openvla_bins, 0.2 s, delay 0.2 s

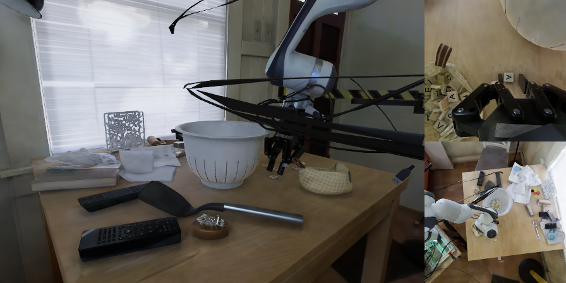R 191 84 753, -33 94 -3, -62 -19 76, 35. Camera 275, 1 -97 -23

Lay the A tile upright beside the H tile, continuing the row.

127 131 128 128 130 129 102
